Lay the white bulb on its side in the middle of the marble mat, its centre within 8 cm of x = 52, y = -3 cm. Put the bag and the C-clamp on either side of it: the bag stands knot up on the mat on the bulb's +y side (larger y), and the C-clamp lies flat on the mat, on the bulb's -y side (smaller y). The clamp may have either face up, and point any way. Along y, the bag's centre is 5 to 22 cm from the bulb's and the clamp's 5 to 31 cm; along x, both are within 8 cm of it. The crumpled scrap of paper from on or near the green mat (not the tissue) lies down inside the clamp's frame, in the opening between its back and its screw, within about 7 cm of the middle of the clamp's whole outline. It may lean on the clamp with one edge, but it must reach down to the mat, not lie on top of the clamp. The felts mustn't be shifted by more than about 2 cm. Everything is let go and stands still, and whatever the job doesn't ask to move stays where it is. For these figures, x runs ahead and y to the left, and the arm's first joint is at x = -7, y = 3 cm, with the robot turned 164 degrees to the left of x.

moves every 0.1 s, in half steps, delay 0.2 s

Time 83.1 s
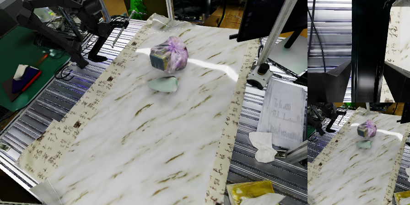C557 R403632457519596522587494451041

R505492504
R505492504
R504490502
R503492501
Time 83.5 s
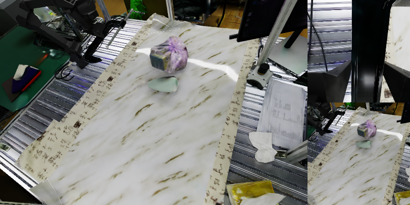C557 R401629454522595522584493447041

R504492500
R503496501
hold
hold
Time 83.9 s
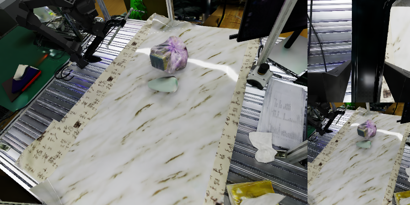C557 R402628454524595522584491447041

hold
R503498498500502500490
R516492492501508502490
R533486484501518502490
R551480472500526504490
R565478461502534506490
R580478447500542504490
